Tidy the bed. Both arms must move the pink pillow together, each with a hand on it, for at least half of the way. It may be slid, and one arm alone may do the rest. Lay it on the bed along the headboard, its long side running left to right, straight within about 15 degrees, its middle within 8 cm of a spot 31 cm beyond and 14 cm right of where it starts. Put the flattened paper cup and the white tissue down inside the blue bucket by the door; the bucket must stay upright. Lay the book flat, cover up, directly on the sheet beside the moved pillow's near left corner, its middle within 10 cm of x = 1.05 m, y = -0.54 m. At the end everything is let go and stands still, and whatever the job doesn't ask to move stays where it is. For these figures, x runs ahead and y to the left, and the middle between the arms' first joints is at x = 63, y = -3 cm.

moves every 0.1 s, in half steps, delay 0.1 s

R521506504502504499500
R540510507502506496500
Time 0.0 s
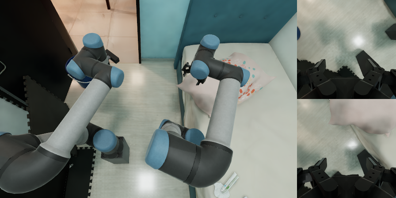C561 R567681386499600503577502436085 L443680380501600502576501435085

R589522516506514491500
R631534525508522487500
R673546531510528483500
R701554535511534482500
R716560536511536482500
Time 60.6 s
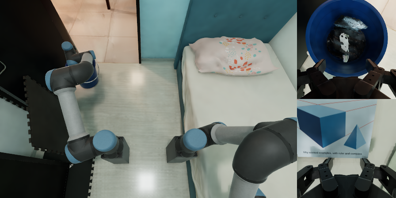C561 R641752194502597478570483431060 L330775495485596525587500550085

R673506598506420495508
R665508614506420495508
R653514631509422498516
R639518643508422501516
R623518658510424507510
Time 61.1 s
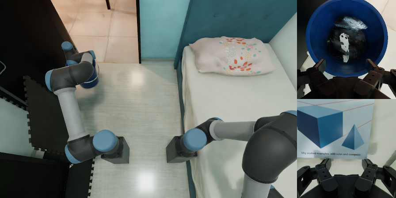C561 R666753208512598484592483464067 L330775495485596525587500550085

R609518666508426511509
R590516677506430515500
R573514685503434518500
R553512690500438517500
R538510694499444518500
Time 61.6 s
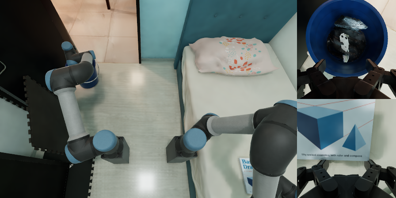C561 R682755233511599493599489500077 L330774495485596526587500550085

R519508698498450517500
R506506698496454518500
R491504699498460514500
R481504699497462510500
R470502697498466507500
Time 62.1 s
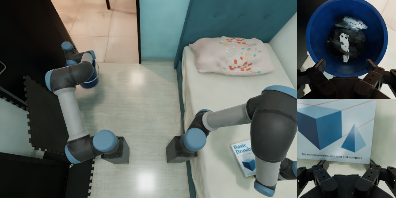C561 R685756262504600494597498526077 L330775495485596525587500550085

R463502698500470503500
R453500695498474501500
R447500692500476500500
R437500690500482500500
R430500687500484500500
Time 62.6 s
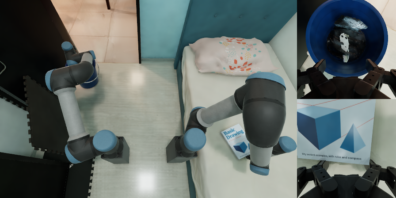C561 R680757292503600494591500541077 L330775495485596525587500550085

R422500683500490500500
R414498679
R406498675499502498500
R401498671499510498500
R396500668499518498500
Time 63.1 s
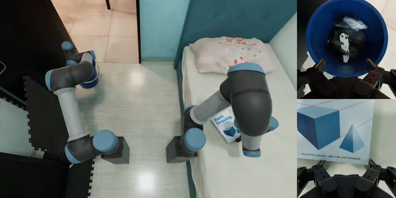C561 R668757319503600494589500545077 L330775495485596525587500550085

R392500666499524498500
R389500665500530500500
R389500665500534500500
R394500669500536500500
R398500671500536500500
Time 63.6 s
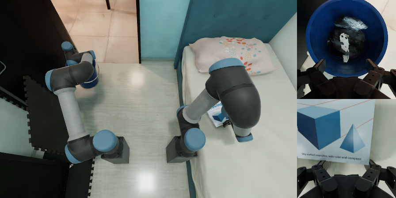C561 R652757344502600494594500533077 L330775495485596525587500550085

R409500675500532500500
R420500680500530500500
R436500665500522500500
R450500647500516500500
R466500605500510500500
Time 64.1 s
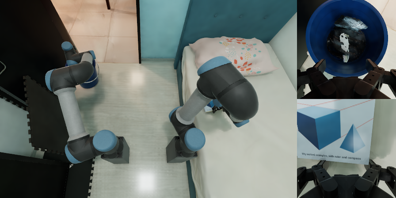C561 R640757370501600493599500517077 L330775495485596525587500550085

R480502567
R489502538
R496502521
R498502511
R499502506
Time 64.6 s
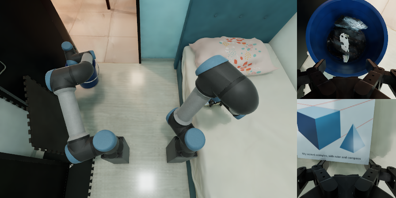C561 R637757380501600493599500514077 L330775495485596525587500550085

R500502503
R500500503
hold
R502488483
R505476464
R506434448
R509394438
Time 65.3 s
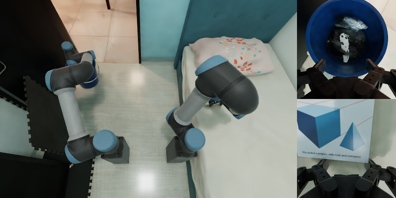C561 R637756380501600493599500514077 L330775495485596525587500550085

R508352441500500500507
R506322445500500500507
R505330456499500498509
R502348466499500498509
R500392477
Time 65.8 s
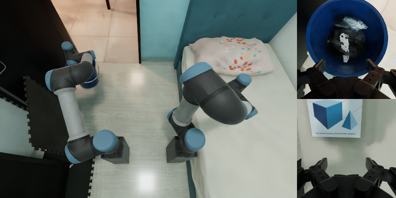C561 R638735372501600493599500514083 L330775495485596525587500550085

R501432484
R502462489
R502480493
R502490493
R504494495
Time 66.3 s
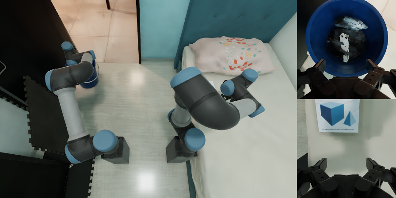C561 R638725370501600493599500514085 L330775495485596525587500550085

R502496496
R502498496
hold
hold
hold
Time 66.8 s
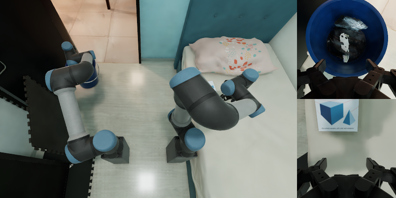C561 R638724370501600493599500514085 L330775495485596525587500550085

hold
hold
hold
hold
hold
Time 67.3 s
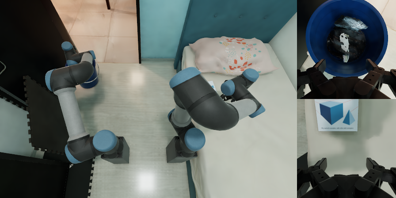C561 R638724370502600493599499514085 L330775495485596525587500550085

hold
hold
hold
hold
hold
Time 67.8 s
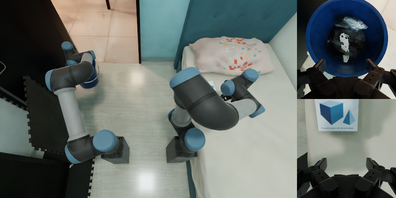C561 R638724370501600493599500514085 L330775495485596525587500550085

done
